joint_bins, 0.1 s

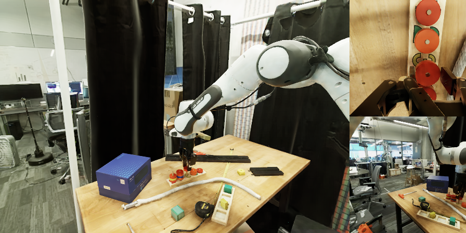R joints -17 38 8 -97 -5 134 -83, 667 -115 64, 0 0 -100, -96 26 0, 35. Camera 136 473 532, 70 -67 -24, -69 -72 -2

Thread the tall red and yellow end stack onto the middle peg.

128 128 128 128 128 128 128 69
